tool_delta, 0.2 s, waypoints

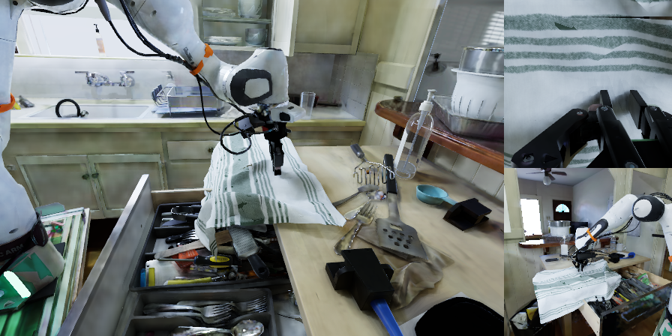R 92 356 690, 13 99 0, -8 1 100, 25. Camera 370, 2 45 89, 100 -4 0

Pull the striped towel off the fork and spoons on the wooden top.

R531518512500501500499
